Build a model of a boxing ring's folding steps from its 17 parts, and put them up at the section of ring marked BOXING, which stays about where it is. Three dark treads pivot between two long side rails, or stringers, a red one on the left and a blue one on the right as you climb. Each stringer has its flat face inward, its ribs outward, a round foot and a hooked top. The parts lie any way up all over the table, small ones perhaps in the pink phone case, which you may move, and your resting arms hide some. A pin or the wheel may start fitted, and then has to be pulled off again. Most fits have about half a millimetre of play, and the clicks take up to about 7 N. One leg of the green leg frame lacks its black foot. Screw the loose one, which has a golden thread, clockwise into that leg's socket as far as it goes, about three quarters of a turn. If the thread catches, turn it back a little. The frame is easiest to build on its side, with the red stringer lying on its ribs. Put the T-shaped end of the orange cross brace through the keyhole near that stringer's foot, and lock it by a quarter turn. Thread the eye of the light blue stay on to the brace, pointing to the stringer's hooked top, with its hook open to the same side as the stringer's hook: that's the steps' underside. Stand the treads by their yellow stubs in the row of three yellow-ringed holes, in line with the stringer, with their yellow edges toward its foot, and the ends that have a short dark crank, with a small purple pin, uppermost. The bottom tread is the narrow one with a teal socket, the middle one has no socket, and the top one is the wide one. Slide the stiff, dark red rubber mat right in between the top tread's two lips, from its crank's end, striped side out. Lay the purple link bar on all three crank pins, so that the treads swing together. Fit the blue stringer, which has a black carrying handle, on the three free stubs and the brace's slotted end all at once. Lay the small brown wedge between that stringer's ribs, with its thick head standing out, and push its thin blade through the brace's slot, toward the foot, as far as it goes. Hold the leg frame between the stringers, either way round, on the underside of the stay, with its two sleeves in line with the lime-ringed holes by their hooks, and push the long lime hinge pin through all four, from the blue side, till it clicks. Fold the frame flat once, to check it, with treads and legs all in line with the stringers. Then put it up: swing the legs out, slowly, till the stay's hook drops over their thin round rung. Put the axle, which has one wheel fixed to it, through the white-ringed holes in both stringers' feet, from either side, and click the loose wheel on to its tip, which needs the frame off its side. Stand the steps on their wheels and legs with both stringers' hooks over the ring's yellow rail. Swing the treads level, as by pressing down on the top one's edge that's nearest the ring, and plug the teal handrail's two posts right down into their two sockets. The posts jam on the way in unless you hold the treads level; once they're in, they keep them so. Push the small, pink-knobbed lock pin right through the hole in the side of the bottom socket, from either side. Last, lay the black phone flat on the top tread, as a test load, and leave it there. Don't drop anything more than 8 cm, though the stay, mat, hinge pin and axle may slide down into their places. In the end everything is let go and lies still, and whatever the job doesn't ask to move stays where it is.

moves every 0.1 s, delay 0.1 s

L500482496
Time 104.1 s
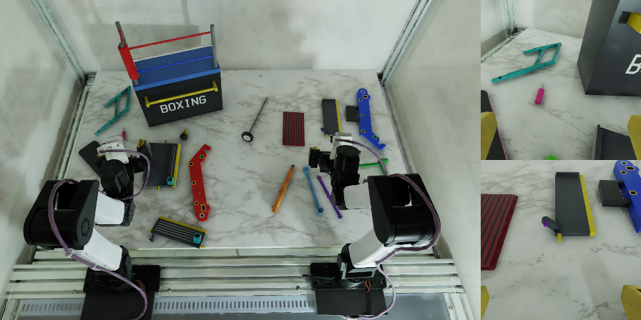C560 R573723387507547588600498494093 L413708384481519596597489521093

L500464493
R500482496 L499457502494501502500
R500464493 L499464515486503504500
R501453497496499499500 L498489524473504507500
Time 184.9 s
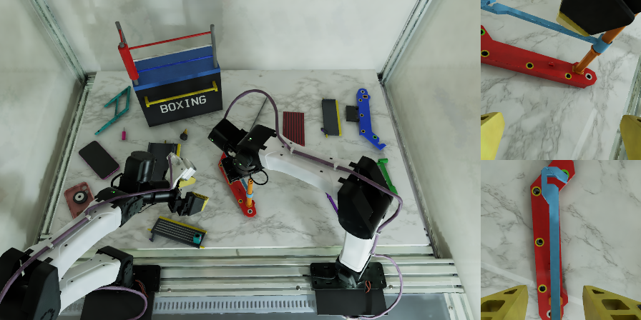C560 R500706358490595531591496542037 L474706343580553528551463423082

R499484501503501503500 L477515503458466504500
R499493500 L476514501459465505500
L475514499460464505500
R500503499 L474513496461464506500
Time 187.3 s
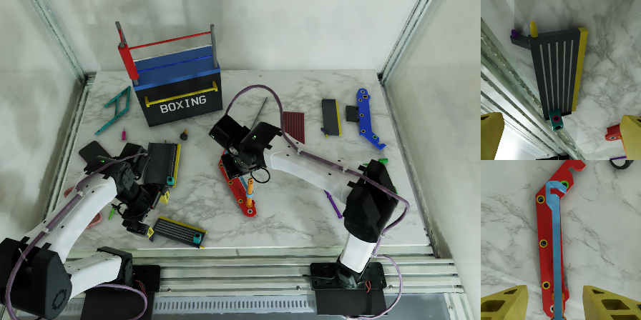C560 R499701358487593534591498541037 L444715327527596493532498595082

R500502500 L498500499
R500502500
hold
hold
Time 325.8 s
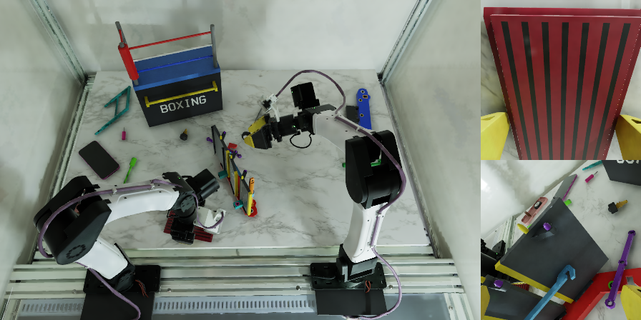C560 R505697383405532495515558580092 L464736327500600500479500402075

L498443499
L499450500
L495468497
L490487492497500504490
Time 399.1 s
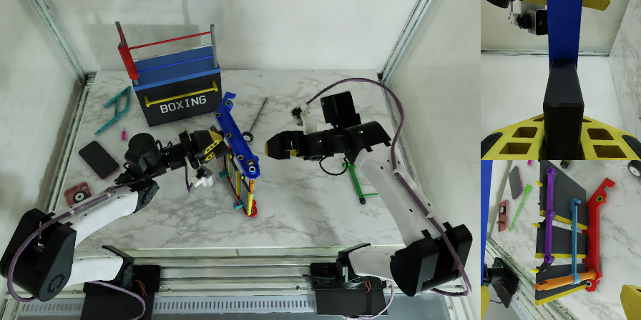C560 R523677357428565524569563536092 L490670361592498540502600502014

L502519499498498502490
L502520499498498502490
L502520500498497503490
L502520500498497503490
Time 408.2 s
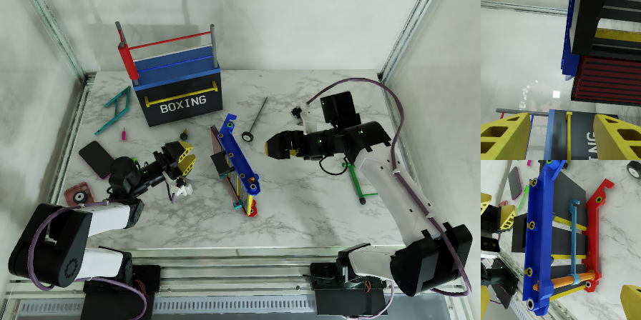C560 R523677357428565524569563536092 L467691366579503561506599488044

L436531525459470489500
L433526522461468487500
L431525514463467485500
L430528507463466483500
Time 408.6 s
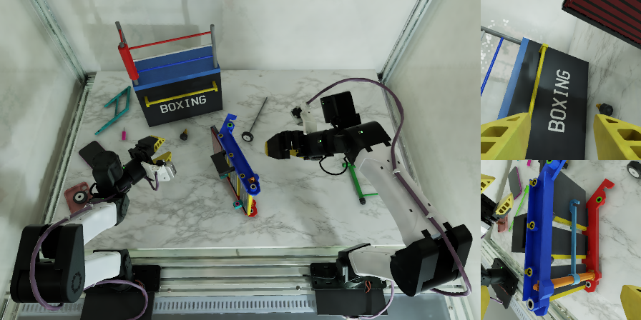C560 R523677357428565524569563536092 L446697374558519580525588461044

L431528496465465481500
L433526489466465480500
L436524480468464479500
L439523474470463478500
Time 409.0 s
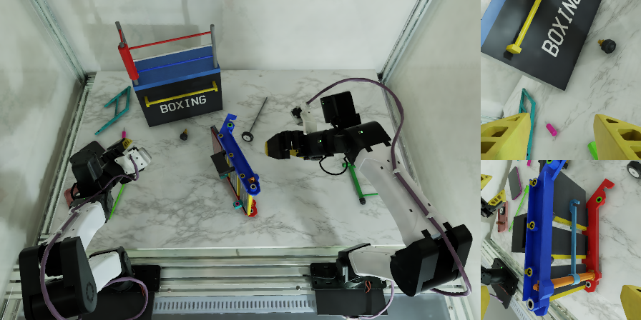C560 R523677357428565524569563536092 L423702375529537588556568453044

L444522465472463477500
L448522459473462476500
L454520452475462476500
L459519447476461476500
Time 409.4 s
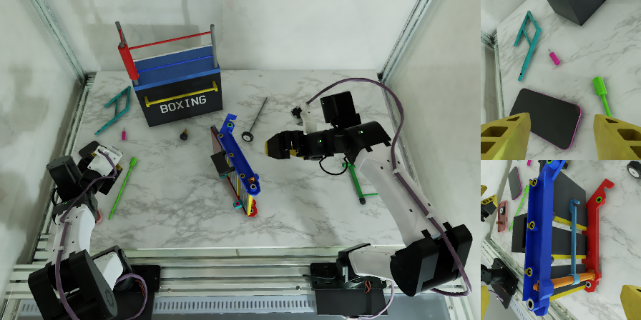C560 R523677357428565524569563536092 L403706366503553584584544469044

L467518441477461475500
L473517438478460475500
L482516434480460474500
L489515431481459474500
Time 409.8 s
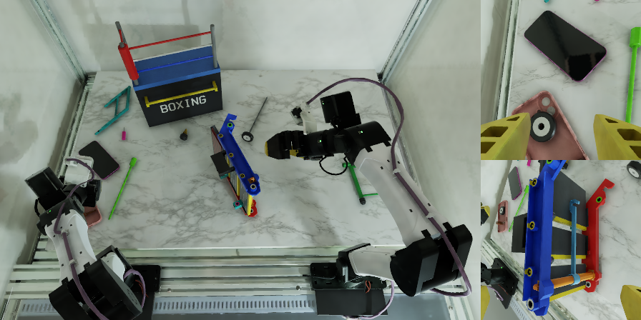C560 R523677357428565524569563536092 L389710351482569570598522503044

L498513432483461475500
L505511435484463477500
L510508454488476482500
L511506471491487487500
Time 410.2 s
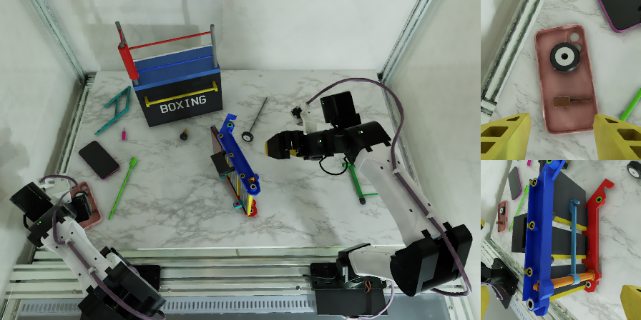C560 R523677357428565524569563536092 L384712333472581551591506540044

L511504485494495491500
L509501491496498494500
L507499493497499496500
L507498495497500497500
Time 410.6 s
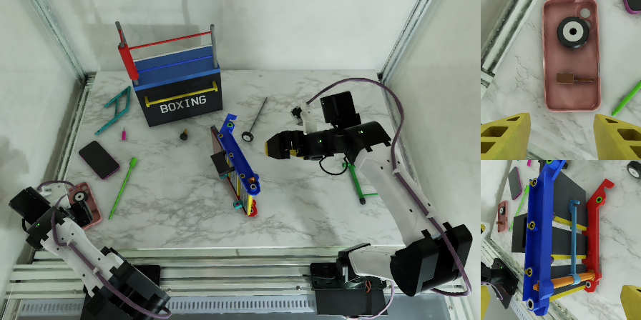C560 R523677357428565524569563536092 L386714329474585546588502547044

L506498495498500497500
L505500496
L504501498
L502501499
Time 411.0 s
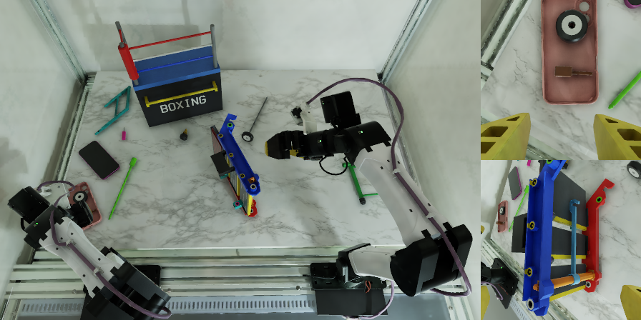C560 R523677357428565524569563536092 L387713328475587544588501548044

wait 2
L500499502
L500499502
L500499502
L500499502
L500499502
hold
L500499502
L498504505
L496510508
L494515510
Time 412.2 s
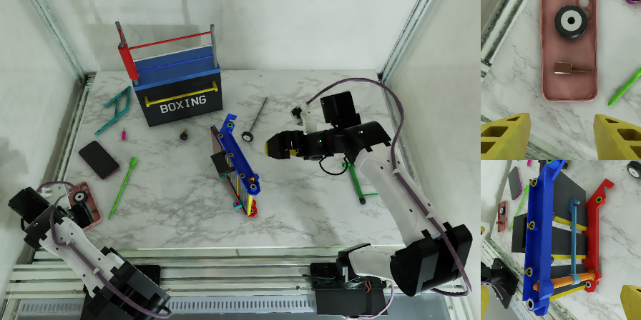C560 R523677357428565524569563536092 L387713328476587543588500548044

L493520511
L494525509
L494526508
L494521507
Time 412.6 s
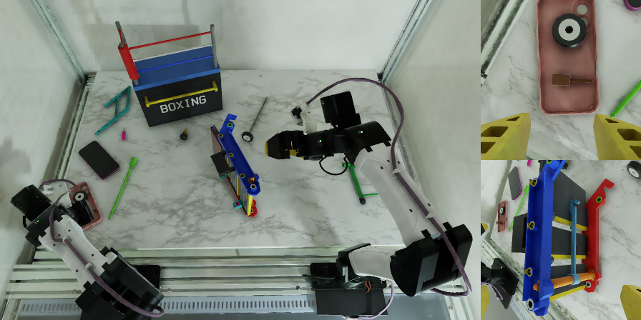C560 R523677357428565524569563536092 L386717331476586545589500546044

L494519506
L495518504
L495518503
L495519502
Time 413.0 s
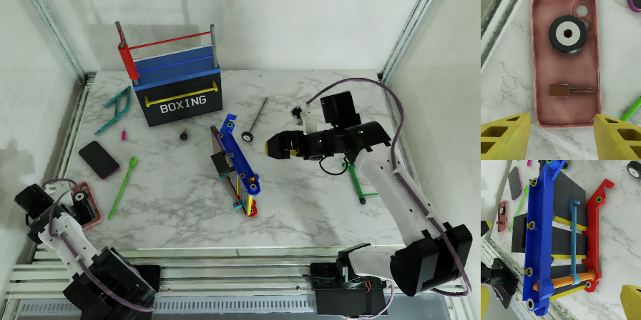C560 R523677357428565524569563536092 L385720333477586545589499546044

L496519502
L496519502
L496519501
L496519501
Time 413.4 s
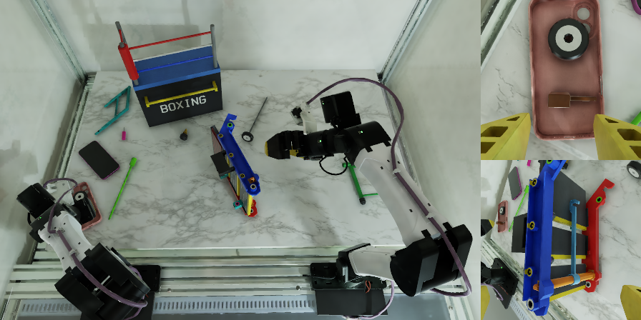C560 R523677357428565524569563536092 L384723335477586546589499546044

L497519500
L497518500499498501500
L498518500
L498518500
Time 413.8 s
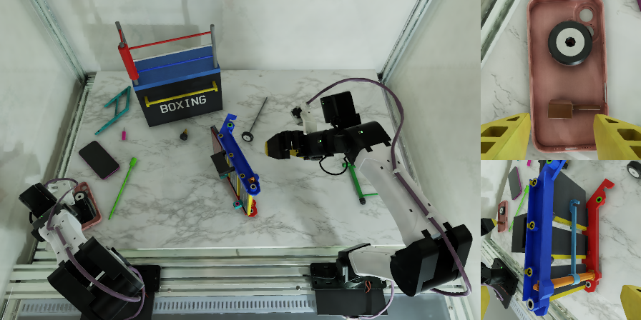C560 R523677357428565524569563536092 L383726336477586546589499546044

L498518500
L498518500
L498518500498498500500
L499516498498498500500
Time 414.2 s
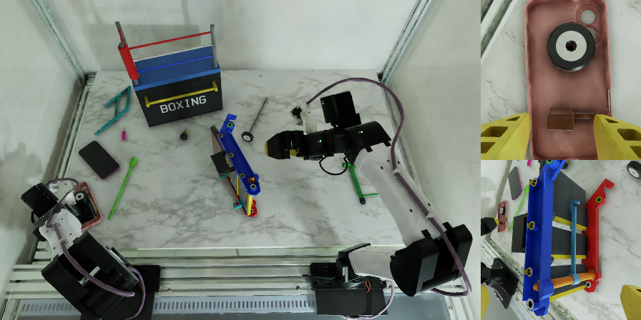C560 R523677357428565524569563536092 L382728338477586546589499546044

L499513497498498501500
L501511496498498501500
L501512495497498500500
L502512494497497500500
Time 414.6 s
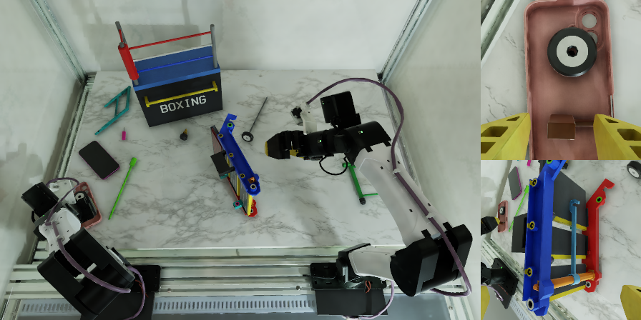C560 R523677357428565524569563536092 L381728338477585547589500545044

L502512494497497500500
L502510494498498500500
L500506497
L499502499
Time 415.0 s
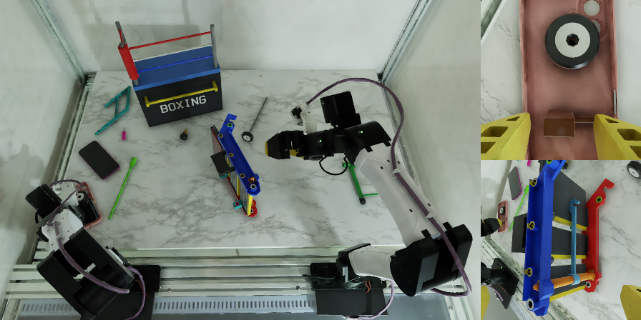C560 R523677357428565524569563536092 L382731337477586545589500546044

hold
hold
hold
hold
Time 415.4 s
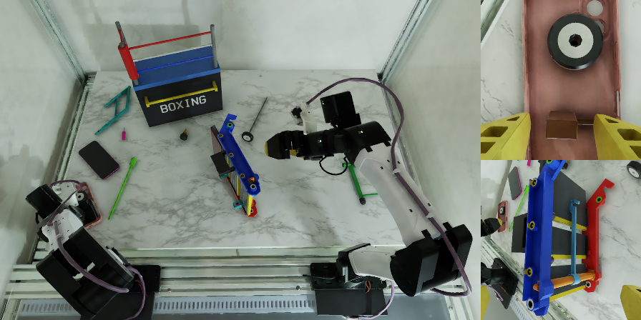C560 R523677357428565524569563536092 L382731337476586545588501547044

L501501499500500499460
L501501499500500499460
L501500499500500499478
L501500500500500500482
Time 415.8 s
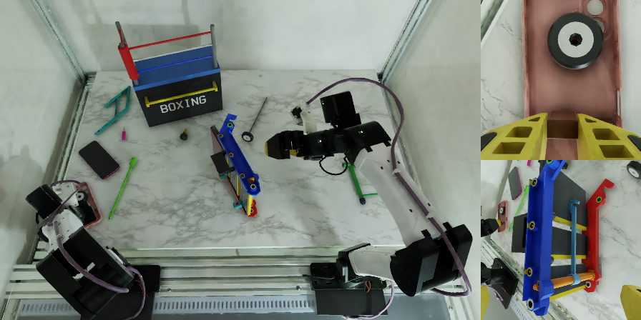C560 R523677357428565524569563536092 L382731337476586545588501547019

L501500500500500500482
L501500500500500500482
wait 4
R498508488513497497500 L500489499
R495516477526495493500 L500478499
R494522468537493490500 L502459500499501500490
R493516473545493489500 L502443503500502500490
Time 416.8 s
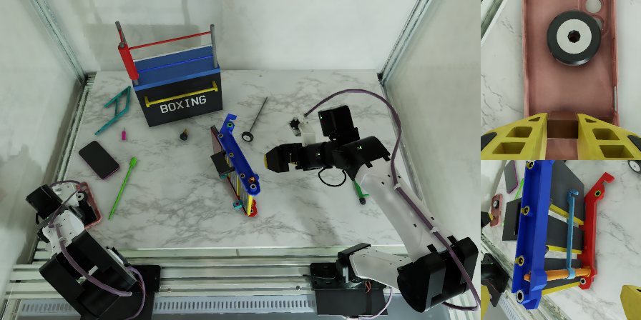C560 R523682349429565527569556545092 L382729337476586544588500547019

R494513484548496489500 L516436516500511499490
R495513488549498489500 L535441524498520497490
R496512491549499490500 L552450529495527495490
R497509492548501492500 L558454528494529495490
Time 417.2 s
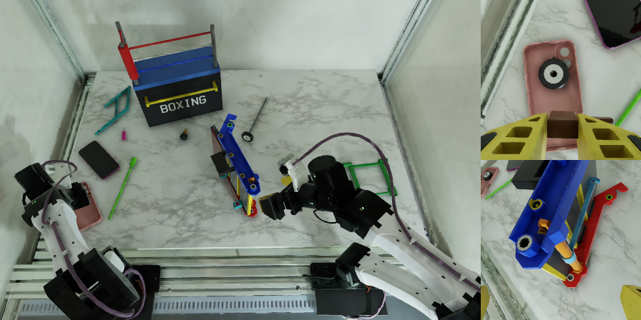C560 R519692334430558542564524573092 L386710345479584551594502535019

R499504497544503494500 L560458526494529495490
R500500499540505495500 L561459525494529496490
R503491509529509499500 L564461522494529496490
R504486514519510501500 L566462521494529497490
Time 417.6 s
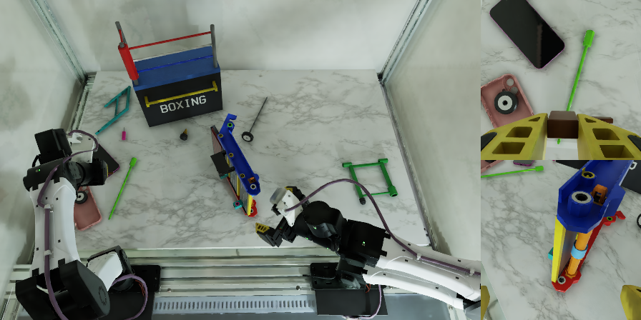C560 R517699326429545554556489582092 L406696356499585552600501501019

R505483518512510503500 L569466517495529498490
R504485514508508503500 L570469514495528498490
R502489510506506503500 L572473510496527499490
R502491508505505503500 L572474508496526499490
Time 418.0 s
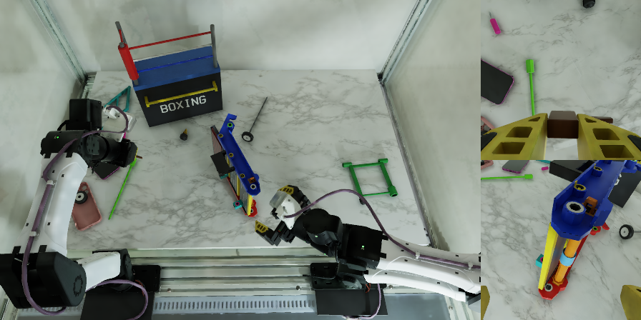C560 R518698328432539562560481578092 L429685364516587547594500467019

R501493506504503502500 L573478503497526500490
R501497504 L573480501497525500490
L574485496498524500490
L574487494498523500490
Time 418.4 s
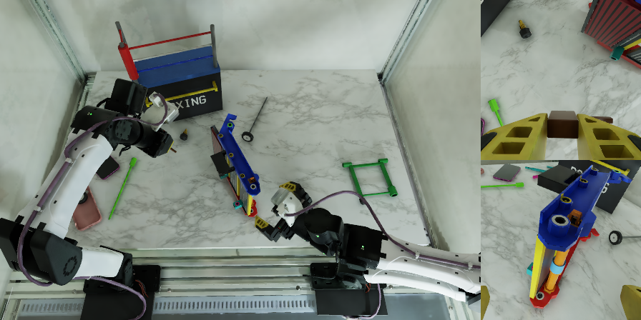C560 R518695330434535566563479575092 L455679366530587539579500439019

R500502499 L574490489499522500490
R500502499 L573491487500521500490
L572494482500520500490
L572496481501519500490
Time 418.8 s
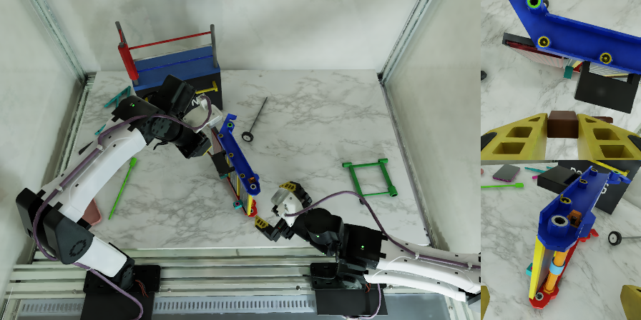C560 R518695330434535566563478574092 L477677363539587530563499422019

L556500484502514500490
L541503490502510499490
L530503496503506498490
L529503500503505497490
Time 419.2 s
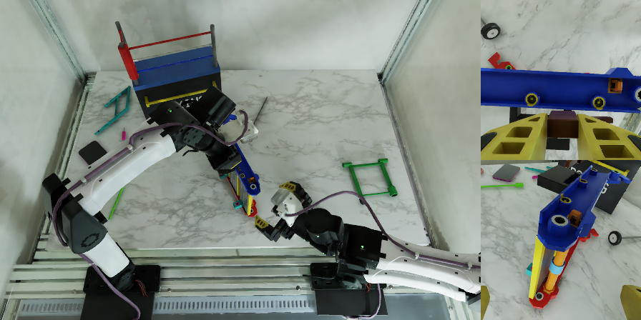C560 R518695330434535566563478574092 L498679354543588520545498411019

L523507502503503498490
L517510503502502498490
L510513505
L507515505
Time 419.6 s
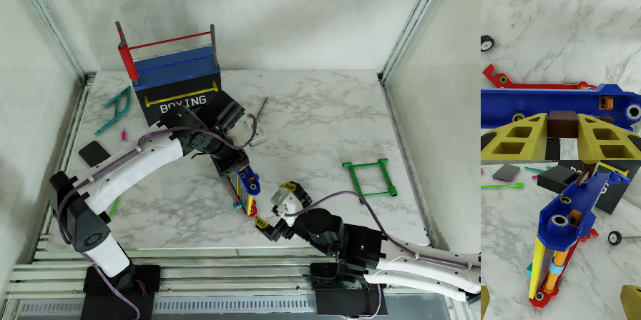C560 R518695330434535566563478574092 L502682354545587521542500409019

L507510505
L507503505
L507499505502501498490
L505499504
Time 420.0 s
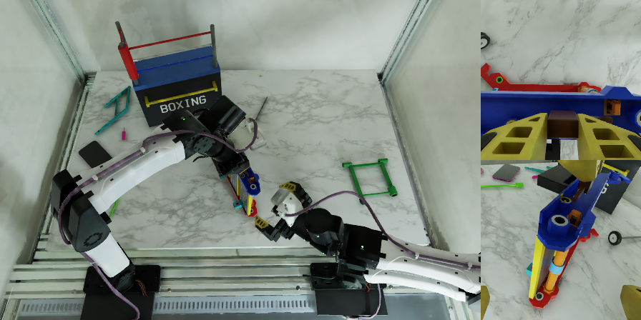C560 R518695330434535566563478574092 L503685354545587520543499409019

L505500503
L504500503
L503501502
L502501501
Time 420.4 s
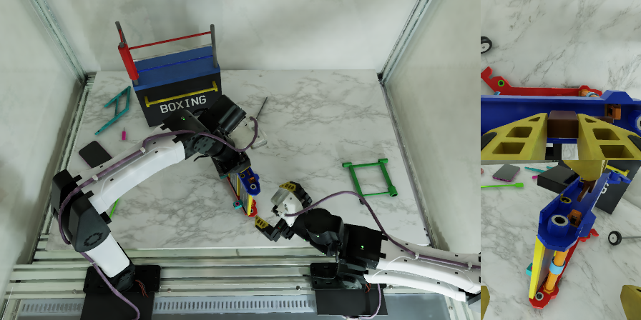C560 R518695330434535566563478574092 L503684354546586521543500409019

L502501501
hold
hold
L501498500
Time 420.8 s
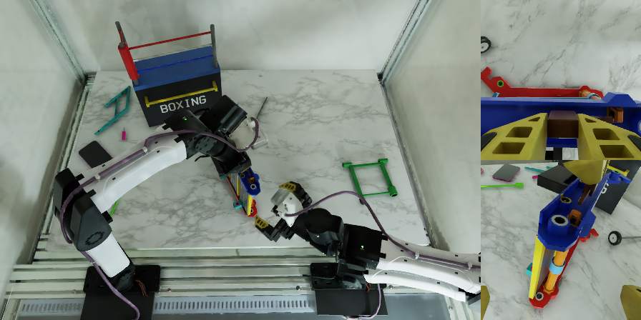C560 R518695330434535566563478574092 L504685355545587521543500409019

L500497500
L500497500
L500497500
L500497500
L500499500
L500500501501500498490
L500501501
L499503501502500498490
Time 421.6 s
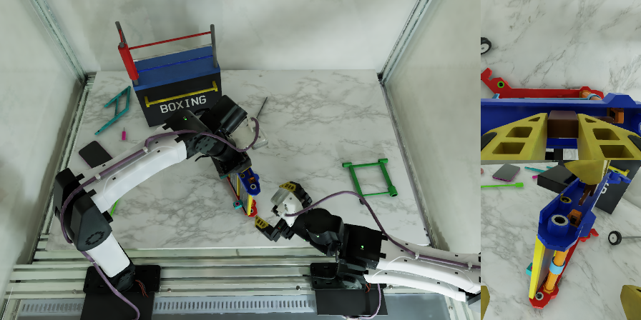C560 R518695330434535566563478574092 L504685355545587521542500409019

L498505500
L496506499501500498490
L495505499
L494506497501500498490
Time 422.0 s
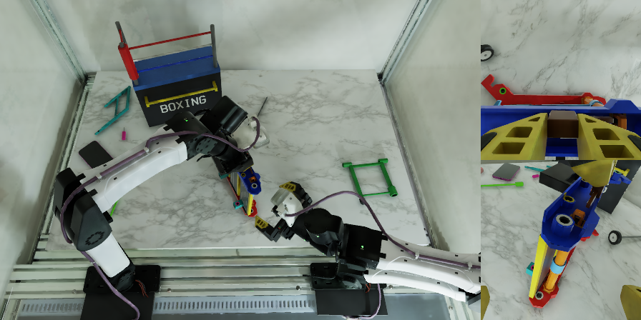C560 R518695330434535566563478574092 L505686356548585523542501409019

L494508495
L494509494
L494510494499500500490
L494511493
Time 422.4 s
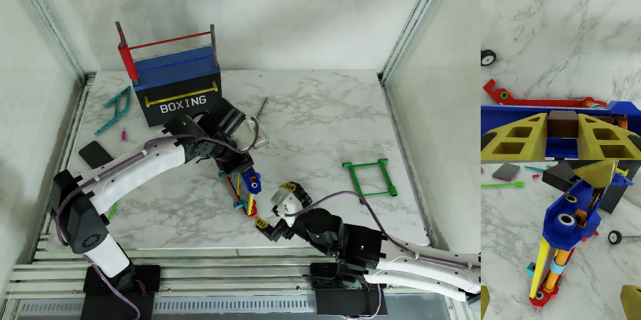C560 R518695330434535566563478574092 L506686357550583525542503409019

L493511493
L492511494
L492511494498500502490
L492511493497500502490
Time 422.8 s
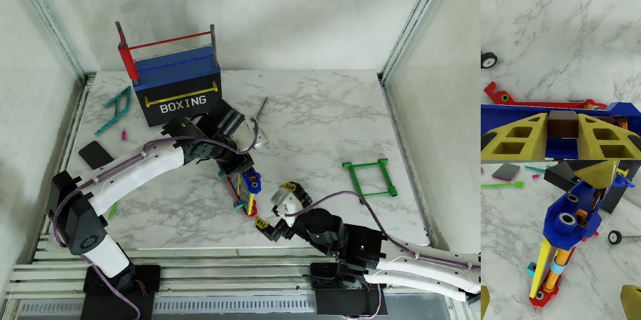C560 R518695330434535566563478574092 L506686357552581526542503409019

L492511494497500503490
L493511494497500503490
L494511494496500503490
L494510494496500504490
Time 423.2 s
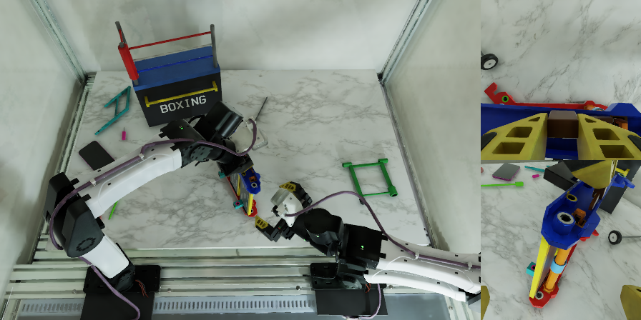C560 R518696330434535566563478574092 L506686356553580528542504409019

L495510494496500504490
L496510495496500504490
L496509495496500503490
L495509496496500503490
L496509496497500503490
L496509496497500503490
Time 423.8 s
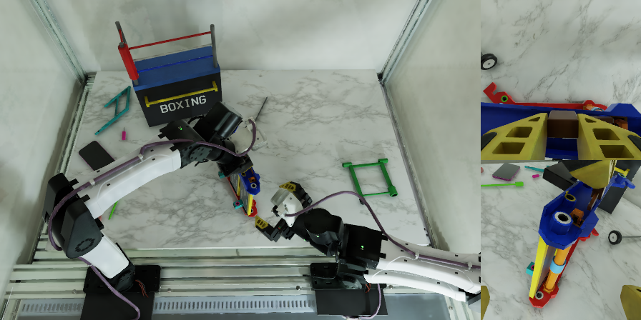C560 R518696330434535566563478574092 L506686356553580527542503409019

L496508496497500503490
L496508496497500503490
L496509496497500503490
L496508496497500503490
L496508496497500503490
L496508496497500503490
L494508495497500504490
L493506494496500505490
L493504494496500505490
L493502494496500505490
L495499496497500504490
L498495498498500502490
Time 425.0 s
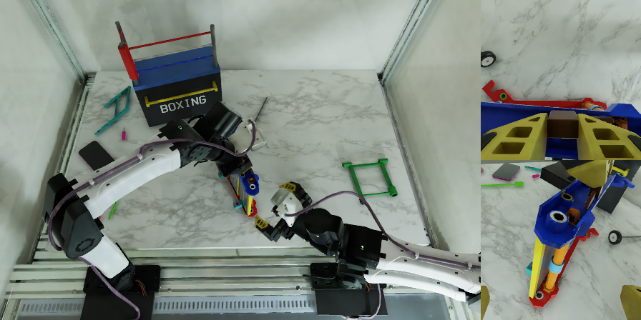C560 R518696330434535566563478574092 L505686355552581526541503409019

L499496500
L500496501
L501496501
L501496501
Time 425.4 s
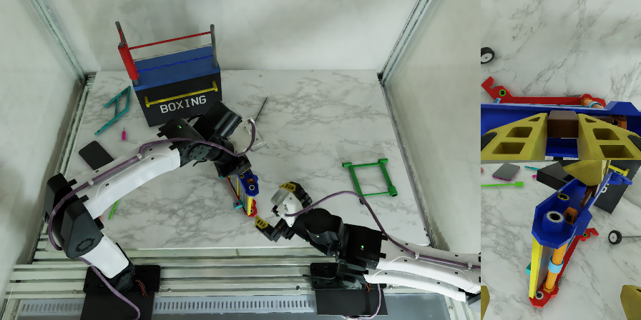C560 R518696330434535566563478574092 L504686355551582525541502409019

L501496501
L501496501
L502495502
L508485507505500495490
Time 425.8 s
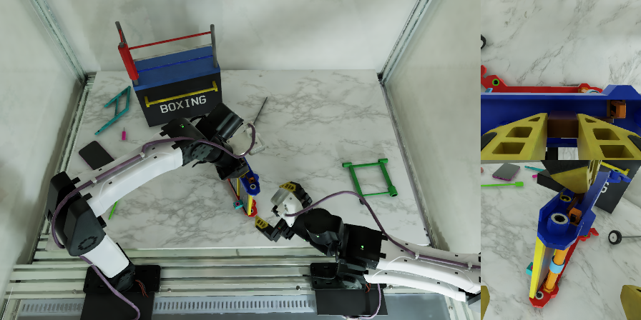C560 R518696330434535566563478574092 L502689353547586521541500409019

L508485507505500495490
L508486507505500495490
L508486507505500495490
L508487507505500495490
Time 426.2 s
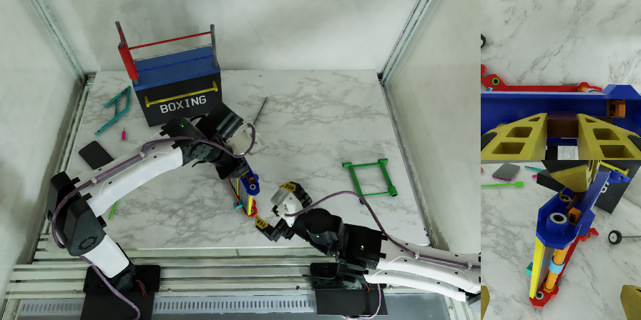C560 R518696330434535566563478574092 L502688353546586521541500409019

L507488507504500495490
L506490506504500496490
L506491505504500496490
L505493504503500497490
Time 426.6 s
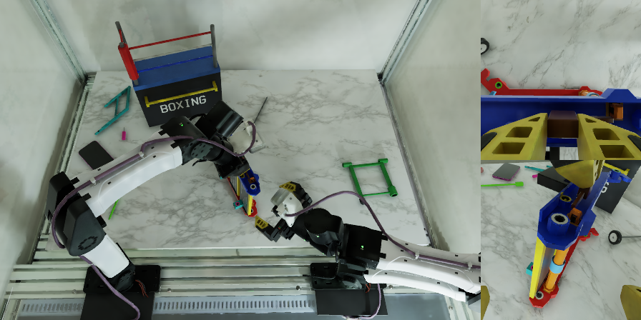C560 R518696330434535566563478574092 L503687354548585522541501409019

L502495503
L501497502
L500498500
hold
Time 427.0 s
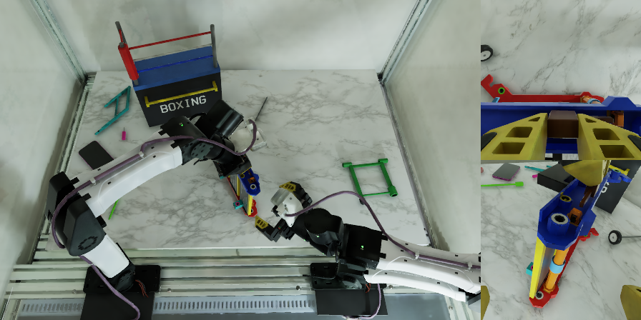C560 R518696330434535566563478574092 L504686355550583524541501409019

hold
L498499500
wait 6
L498498501500499499490
L497498502501499498490
L497500502
L497504502
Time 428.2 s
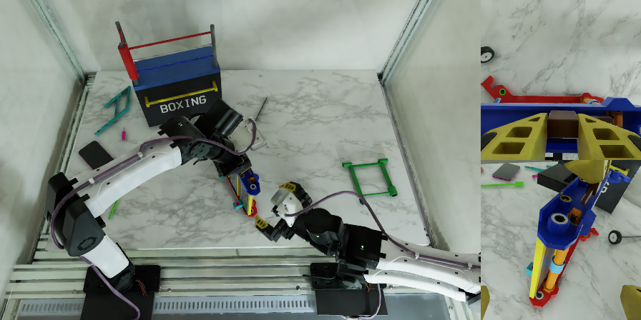C560 R518696330434535566563478574092 L504684355551582525541502409019

L497511501
L498516500
L497518498497499502490
L497516498497499502490
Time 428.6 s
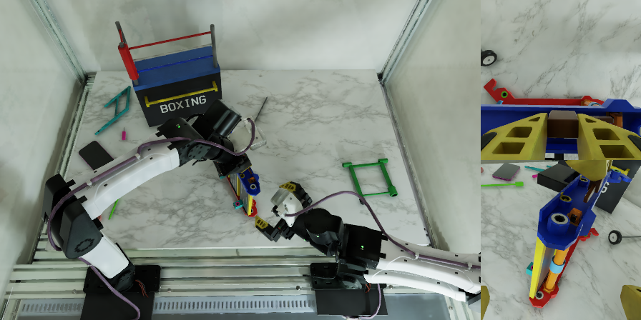C560 R518696330434535566563478574092 L505684355552581526541503409019

L497515498497499502490
L497514498497499502490
L498513498497499502490
L498512498497499502490
